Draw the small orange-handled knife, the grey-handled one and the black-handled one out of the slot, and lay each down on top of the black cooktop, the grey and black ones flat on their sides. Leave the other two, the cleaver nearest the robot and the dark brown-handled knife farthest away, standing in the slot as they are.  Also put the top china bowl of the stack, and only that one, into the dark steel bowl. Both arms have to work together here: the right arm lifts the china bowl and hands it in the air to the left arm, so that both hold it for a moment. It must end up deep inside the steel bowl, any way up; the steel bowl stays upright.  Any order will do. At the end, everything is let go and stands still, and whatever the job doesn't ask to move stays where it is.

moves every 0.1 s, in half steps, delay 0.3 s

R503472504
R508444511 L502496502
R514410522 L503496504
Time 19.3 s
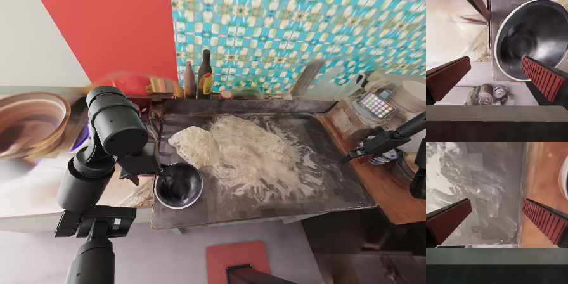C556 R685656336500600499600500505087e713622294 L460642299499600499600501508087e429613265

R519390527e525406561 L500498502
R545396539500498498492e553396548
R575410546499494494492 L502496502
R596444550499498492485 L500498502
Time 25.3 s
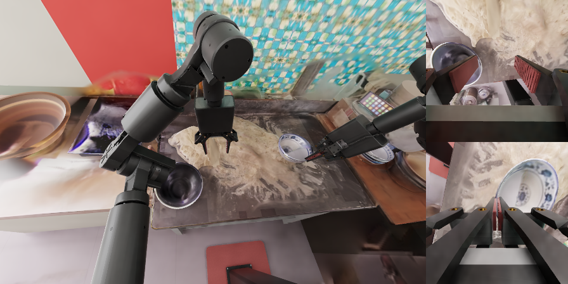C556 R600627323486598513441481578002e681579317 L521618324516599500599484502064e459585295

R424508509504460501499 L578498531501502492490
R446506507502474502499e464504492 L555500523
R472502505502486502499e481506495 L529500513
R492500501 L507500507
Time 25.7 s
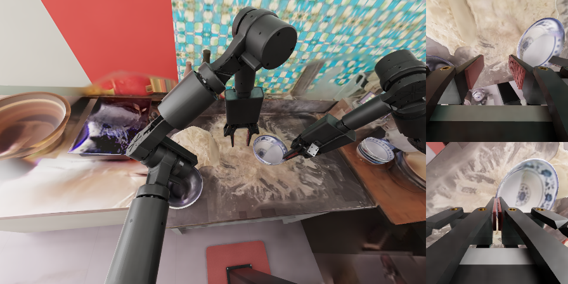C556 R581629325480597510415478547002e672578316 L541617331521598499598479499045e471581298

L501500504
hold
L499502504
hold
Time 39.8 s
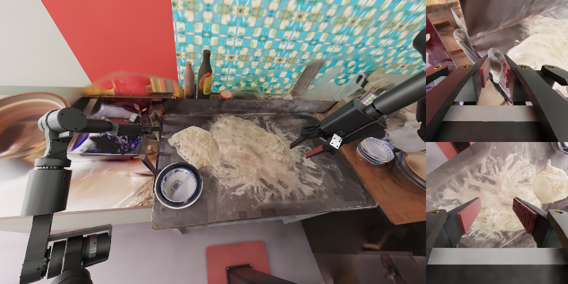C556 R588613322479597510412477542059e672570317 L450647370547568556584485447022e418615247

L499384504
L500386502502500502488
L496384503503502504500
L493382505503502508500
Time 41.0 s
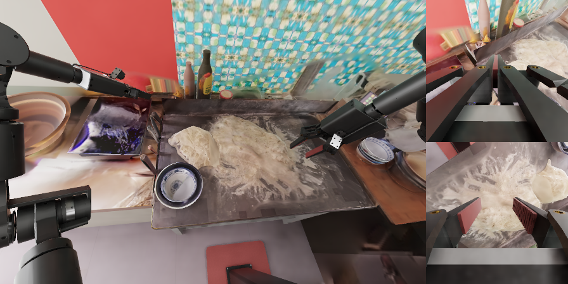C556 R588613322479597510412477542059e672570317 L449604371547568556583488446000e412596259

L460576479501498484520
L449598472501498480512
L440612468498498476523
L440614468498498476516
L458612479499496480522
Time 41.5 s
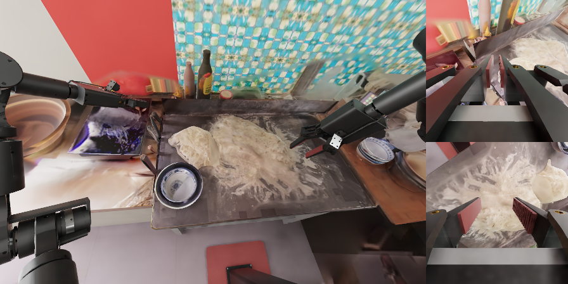C556 R588613322479597510412477542059e672570317 L441618367553563557581481445018e412603252

L478608492499496482514
L503582504500498488512
L521552515499500494506
L516524511
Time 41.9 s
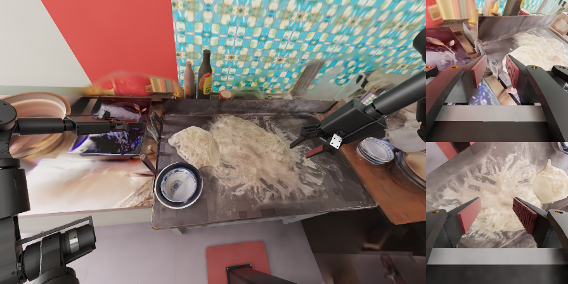C556 R588613322479597510412477542059e672570317 L433641363561554558578470445043e414613245

L507504503
hold
hold
hold
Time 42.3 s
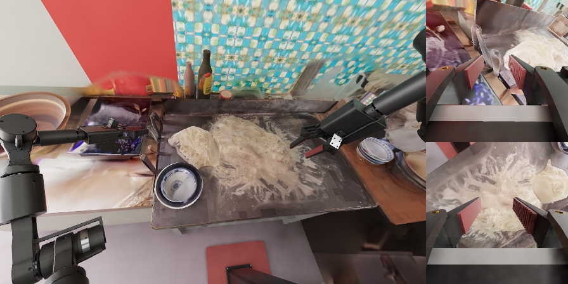C556 R588613322479597510412477542059e672570317 L436648365563552557577467446047e417617245

hold
L510516508
L521534517496500499500
L528536522496500499494
L530530523498502500494
L528526522498502500492
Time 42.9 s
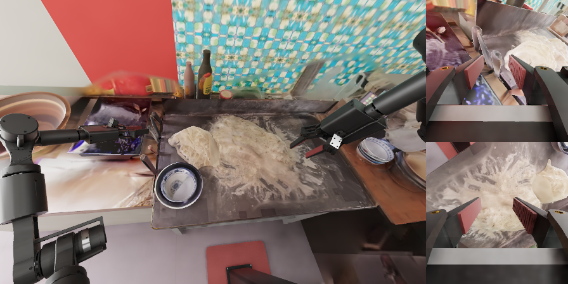C556 R588613322479597510412477542059e672570317 L437651366563553557577466446047e418617246

L524520522
L514510512500500500461
L507502503500500500462
L502500500500500500475
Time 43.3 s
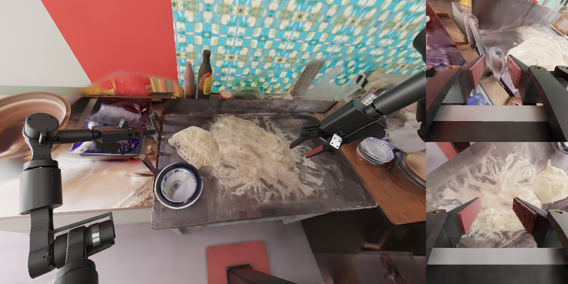C556 R588613322479597510412477542059e672570317 L443656371563554556577466446039e421618250

L500500500500500500479
L498500500500500500479
L498500500500500500479
hold
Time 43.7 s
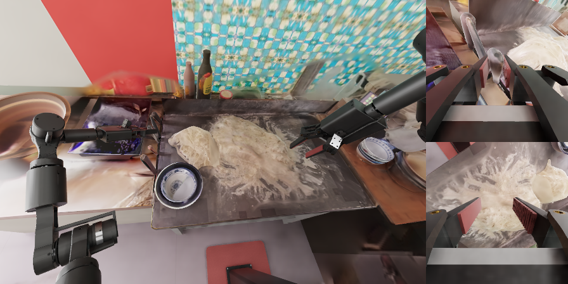C556 R588613322479597510412477542059e672570317 L444657371563554556577465446022e422619250

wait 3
L514492500500500514490
L526484498499500529490
L532468497498502535490
L532454497498502535490
L520420501501502520490
L504396501503502506490
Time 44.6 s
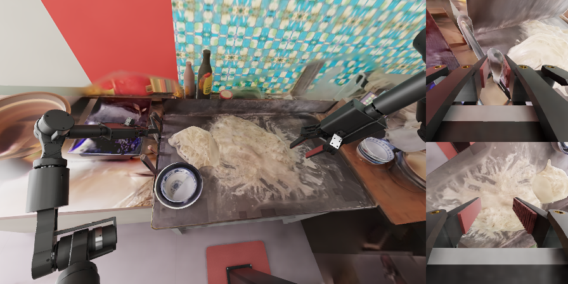C556 R588613322479597510412477542059e672570317 L447655371553565554582477448022e421618249

L498386502
L498384502
L498384502
L498384502
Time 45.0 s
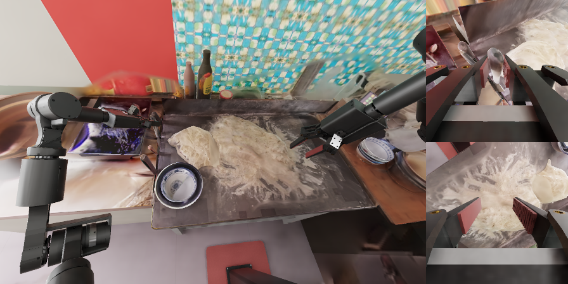C556 R588613322479597510412477542059e672570317 L450636371548569554583484447022e418611253

L497382505501502504490
L495382505503502506490
L470410515510518533490
L447442523516534560490
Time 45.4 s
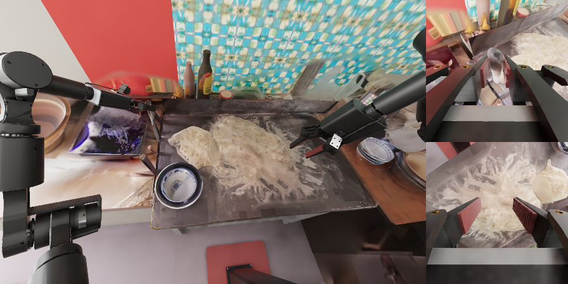C556 R588613322479597510412477542059e672570317 L449613371547570554583485446022e415598261

L434484530518538570490
L430520532521542576490
L429554533519542578490
L428576531519540578490
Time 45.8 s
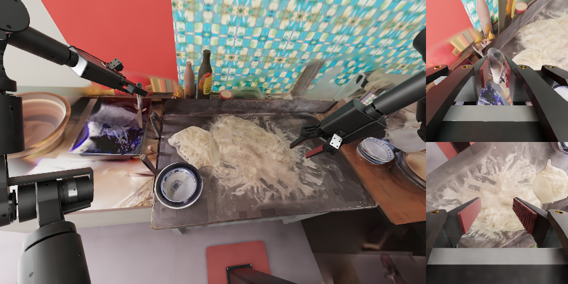C556 R588613322479597510412477542059e672570317 L440600375532579553567521429022e415585268

L431600526519540574490
L433618524517538572490e474556433
L437628521514534567490e478556429
L444630518513534563490
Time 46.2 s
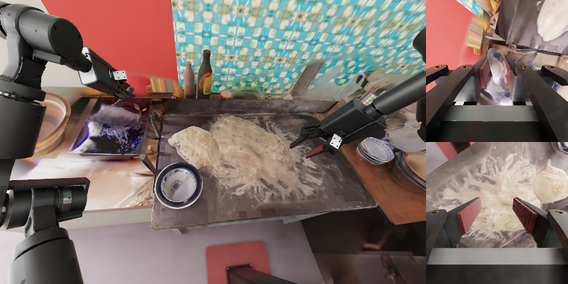C556 R588613322479597510412477542059e672570317 L425614382503579561518559421022e412587262

L450622515511530555490
L455614512510524547490
L478592502504514526490
L493574495499506508490
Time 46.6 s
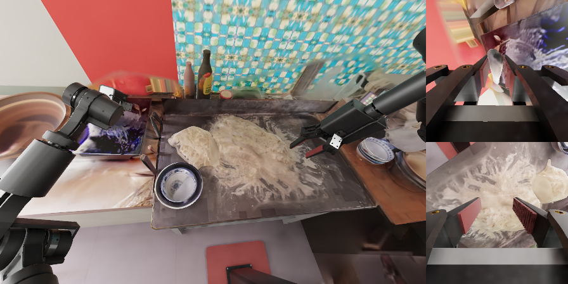C556 R588613322479597510412477542059e672570317 L413640387484569570469564430022e408597249

L500542500
L500526500
L500510500
hold
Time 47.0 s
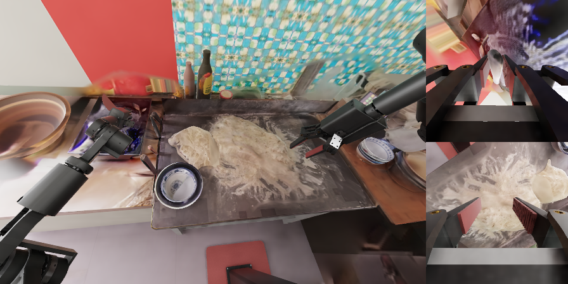C556 R588613322479597510412477542059e672570317 L410655388481566573456561434022e408602243

hold
hold
L500498502500500500508
L502498502
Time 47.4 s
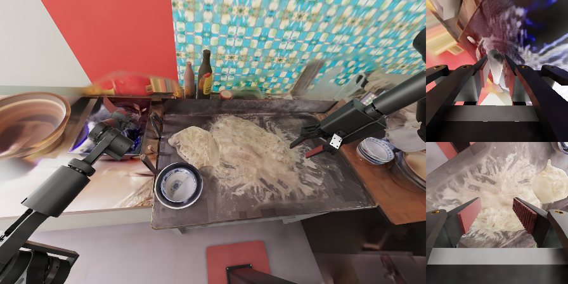C556 R588613322479597510412477542059e672570317 L410656388481566573456561434022e409603243

L503496504500500500514
L503494506500500500509
L505492505500500500516
L507490503500500498510
L509472480500500498509
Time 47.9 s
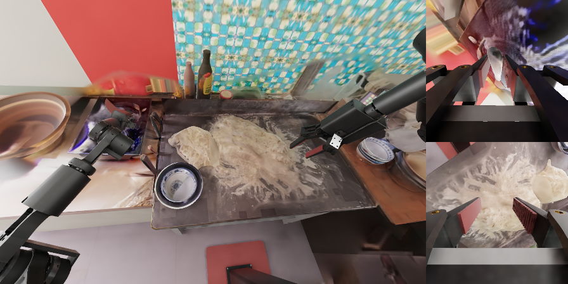C556 R588613322479597510412477542059e672570317 L410655389482565574456562434031e409603243

L511452459
L508444462500500502507
L503444473500500502506
L502468487500500500505
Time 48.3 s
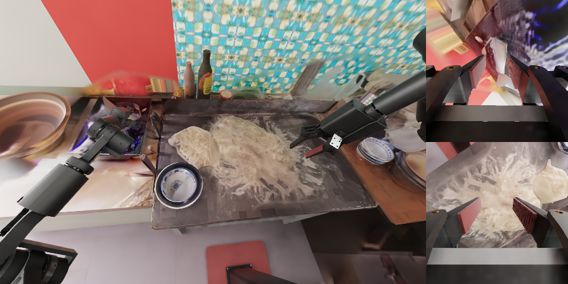C556 R588613322479597510412477542059e672570317 L412648385482565574457562435040e407601242

L500492498
hold
hold
hold
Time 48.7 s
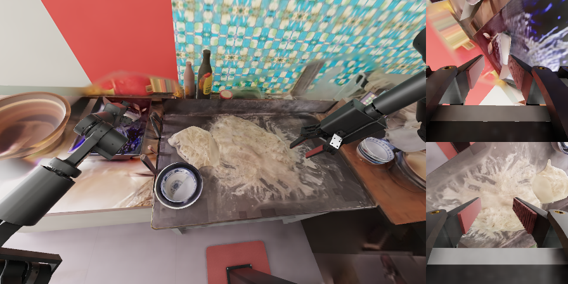C556 R588613322479597510412477542059e672570317 L413640382482564574456562435045e405597240

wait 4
L506500497495490485500
L509502494492482467500
L517500495489472447500
L521500492484462432500
L527496493483460426500
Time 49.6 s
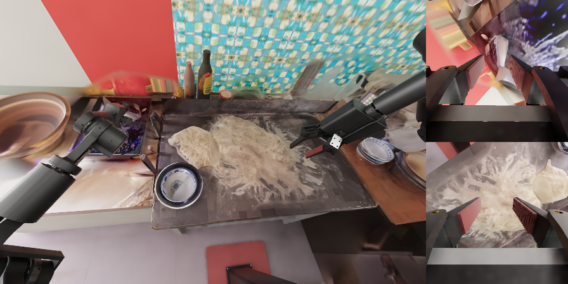C556 R588613322479597510412477542059e672570317 L413642381484569571468564430045e406597243

L527496493485460423500
L527496493485458423500
L527498491483458424500
L527498491483460426500
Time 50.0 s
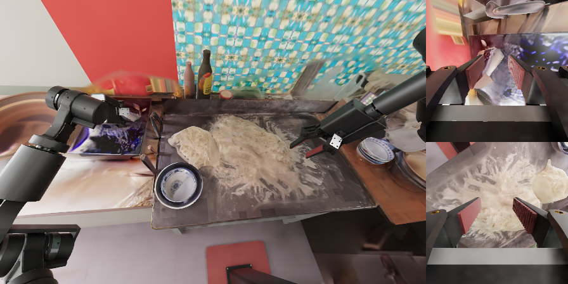C556 R588613322479597510412477542059e672570317 L418643379505580560525557421045e409598250

L525498492483460426500
L525500494483460424500
L525502494485460423500
L531514503486464429500
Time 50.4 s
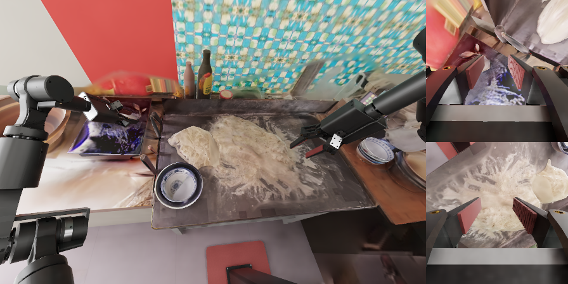C556 R588613322479597510412477542059e672570317 L424643377532577555572518433045e412601253

L534528510485466436500
L533532517488474451496
L531534517492482465500
L518520509497490482500
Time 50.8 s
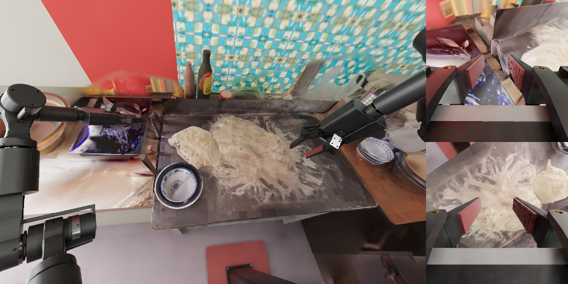C556 R588613322479597510412477542059e672570317 L430645377553561560585469457045e414607253

L504506501
hold
hold
hold
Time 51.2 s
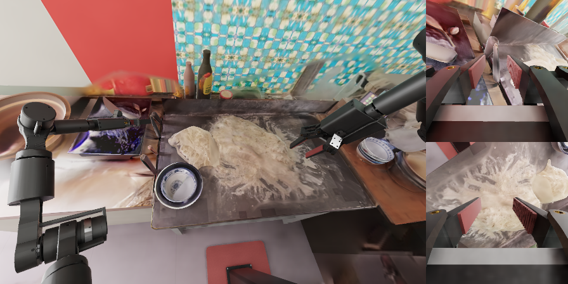C556 R588613322479597510412477542059e672570317 L435650379557554562582454465041e417612252

L512512508
L521524519
L526526522502500500493
L526524524502500500493
L524522522500500498493
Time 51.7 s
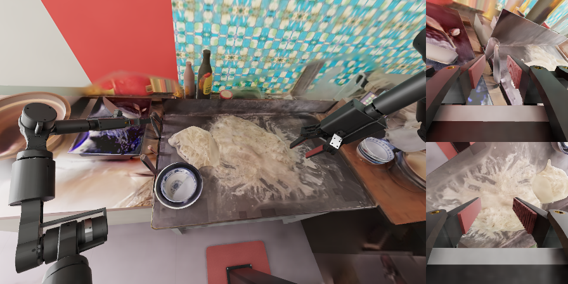C556 R588613322479597510412477542059e672570317 L436651381556554562582454465041e418613253

L522518523
L512508512500500500468
L505502503500500500468
L500502500500500500481
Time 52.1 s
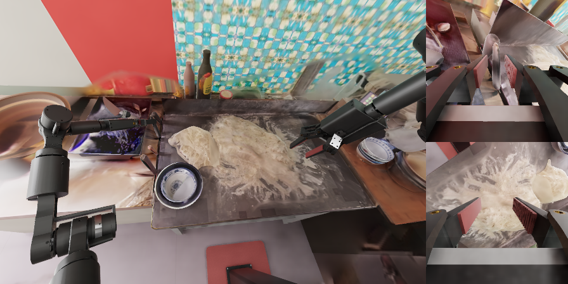C556 R588613322479597510412477542059e672570317 L441656386557553563582454465032e421614255

L500500500500500500485
L500500500500500500485
L500500500500500500485
hold
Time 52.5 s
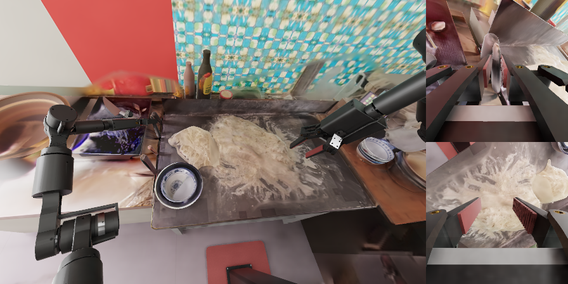C556 R588613322479597510412477542059e672570317 L442656386557553563582454465016e422615256

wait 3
L513492496498500514490
L525482494497500529490
L531472489498502537490
L531458489498502535490
L517428493499502520490
L504400499501502508490
L498388502
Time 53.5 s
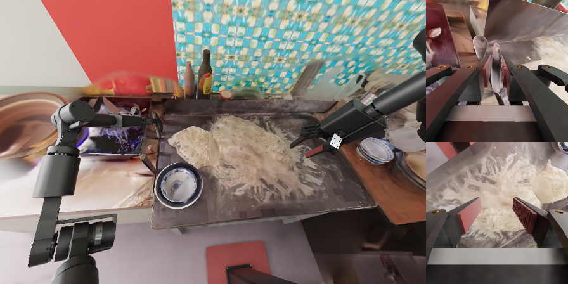C556 R588613322479597510412477542059e672570317 L447651384543566561590472467016e420613254

L498386502
L498386502
L500386502
L494384499503506506490
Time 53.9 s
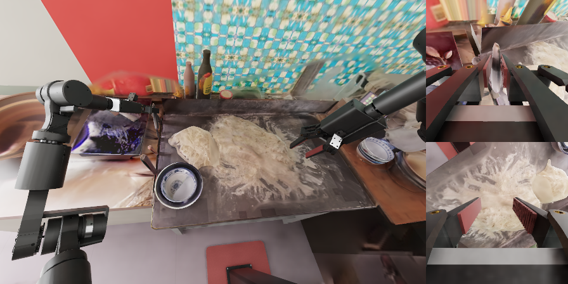C556 R588613322479597510412477542059e672570317 L447630384541568561591475467016e417604258

L489384498506510511490
L465424488510528537490
L443466477517546562490
L437502474517550566490
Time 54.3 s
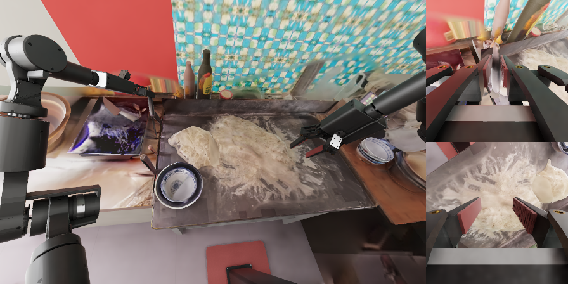C556 R588613322479597510412477542059e672570317 L446607384541569560590479463016e415593264

L434528471516550568490
L434552471516550570490
L432570471517552572490
L432592469514550571490
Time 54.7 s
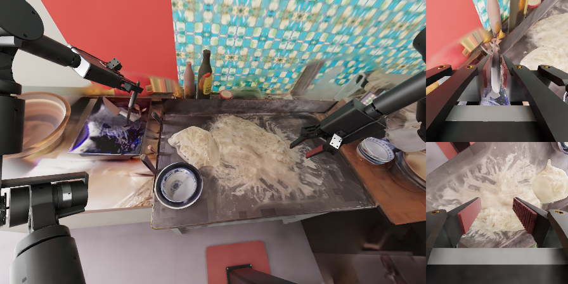C556 R588613322479597510412477542059e672570317 L435605379528578557567527431016e412585263

L433608467514550569490
L437622464514548567490
L437624466515546564490e480554394
L448620468511540555490e492552406
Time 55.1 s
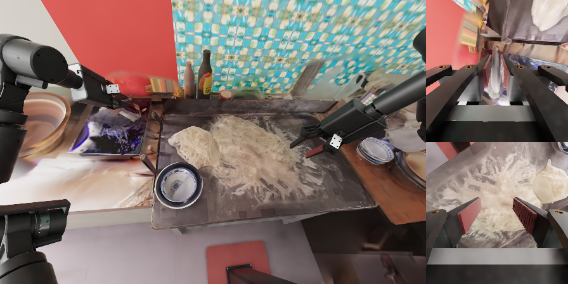C556 R588613322479597510412477542059e672570317 L420622373508579560510560420016e406589249

L456614471507532543490
L477588482504516524490
L492568489499502506490
L500540498
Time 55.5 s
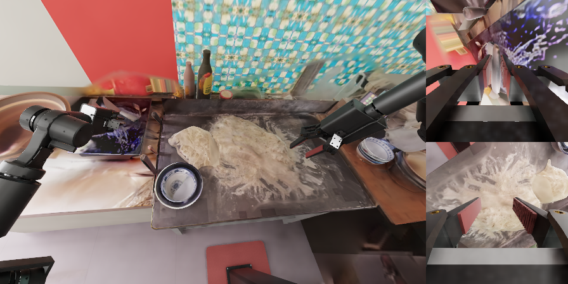C556 R588613322479597510412477542059e672570317 L409646368496574568460561431016e402598231

L500524500
L500510500
hold
hold
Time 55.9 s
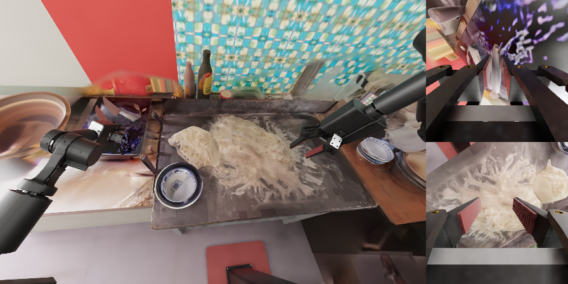C556 R588613322479597510412477542059e672570317 L408655367495574567458560432016e403602226

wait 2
L500500502500500500508
L502498502
L503496504500500500514
L503496506500500500510
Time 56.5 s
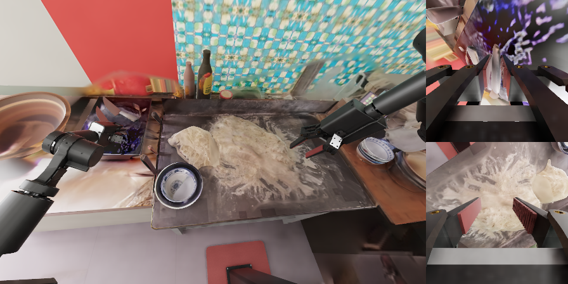C556 R588613322479597510412477542059e672570317 L408656367495574567458560432016e404603227

L505494505500500500516
L505490503500500500510
L505468481500500500510
L503448461500500500505
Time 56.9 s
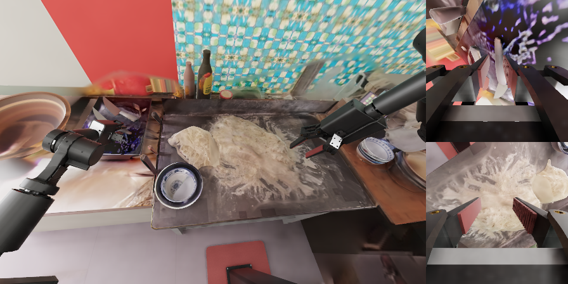C556 R588613322479597510412477542059e672570317 L409654368495573568457560432028e403602227

L500442465500500500512
L500442476500500500510
L500466490500500500507
L498490498
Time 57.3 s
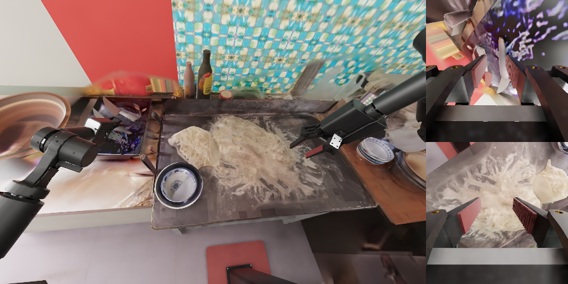C556 R588613322479597510412477542059e672570317 L410645363495573568457560433039e401599225

hold
hold
hold
L510502490498484486500
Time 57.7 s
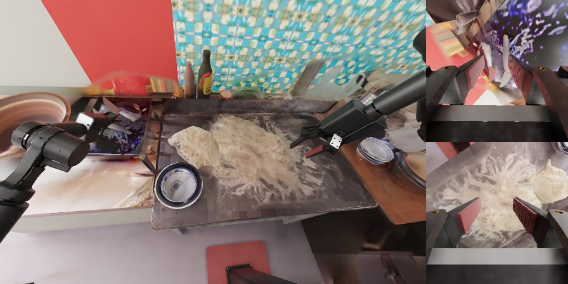C556 R588613322479597510412477542059e672570317 L409640362495572569457560433045e400596224

L522502484496470474500
L536498475494456463500
L546496470492444451500
L551496467493440446500
L551496467492438444500
L553496466490440445500
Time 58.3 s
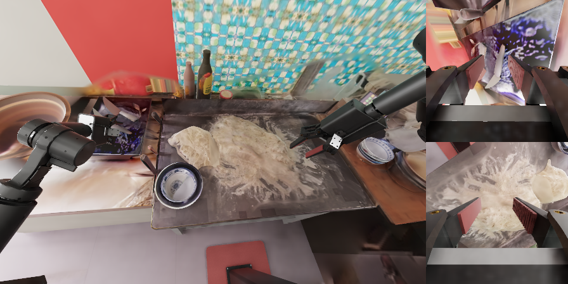C556 R588613322479597510412477542059e672570317 L415641356494578563502563422045e402600227

L551494467490438445500
L553496466492438444500
L553496466493438446500
L553498468490438445500
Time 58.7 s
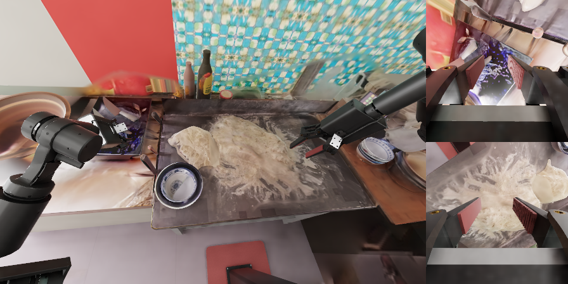C556 R588613322479597510412477542059e672570317 L426640349499583555563544436045e407607233

L551500469492440444500
L545518480493444448500
L539534491492448453500
L527542503494460465500
